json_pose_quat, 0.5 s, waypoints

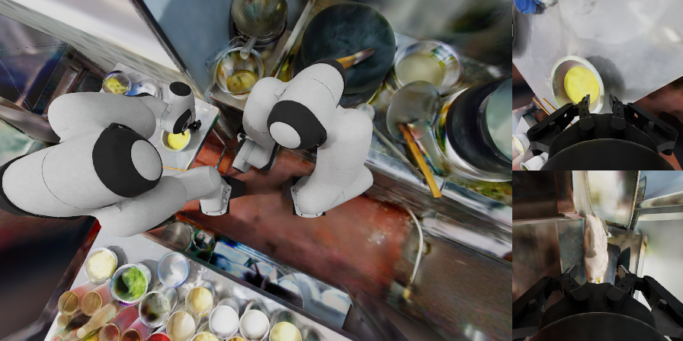R 372 -31 31, 88 -41 -25, 23 -10 97, 85. L 296 389 62, -13 37 -92, 33 -86 -39, 41. Camera -8 -32 864, 12 7 -99, 1 -100 -7
{"right": {"position": [0.372, -0.031, 0.031], "rotation": [0.516, 0.666, 0.426, 0.329], "gripper": 0.085}, "left": {"position": [0.296, 0.389, 0.062], "rotation": [0.196, -0.963, -0.180, 0.033], "gripper": 0.041}}

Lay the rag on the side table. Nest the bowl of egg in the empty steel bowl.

{"right": {"position": [0.384, -0.032, 0.018], "rotation": [0.522, 0.665, 0.419, 0.330]}, "left": {"position": [0.302, 0.397, 0.036], "rotation": [0.191, -0.964, -0.180, 0.036]}}
